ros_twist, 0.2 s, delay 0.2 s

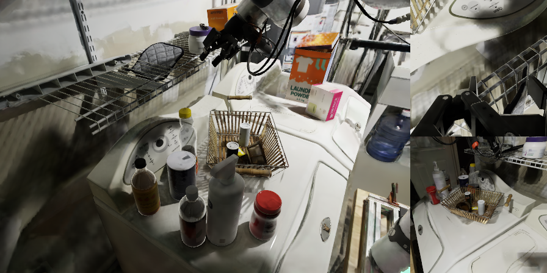R 703 -92 330, 58 29 -76, 23 83 50, 60. Camera 296 587 593, 42 -69 -59, -85 -53 0

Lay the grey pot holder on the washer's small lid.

twist: {linear: {x: 0.065, y: -0.036, z: 0.031}, angular: {x: 0.13, y: -0.31, z: -0.15}}
gripper: {position: 0.060}
